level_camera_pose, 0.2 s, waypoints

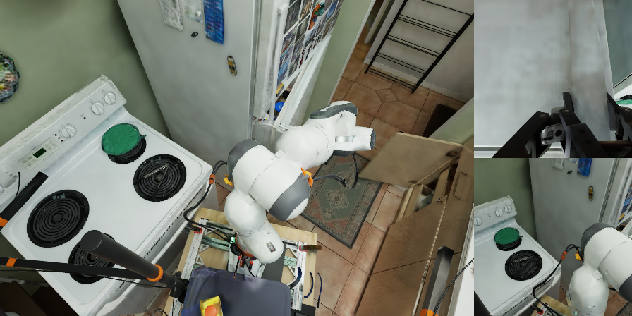R 244 918 659, -63 61 48, -60 1 -80, 35. Camera 1138, 0 86 51, 100 0 0
R561729415437561548440501420035

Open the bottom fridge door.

R576729409437562546441500419000
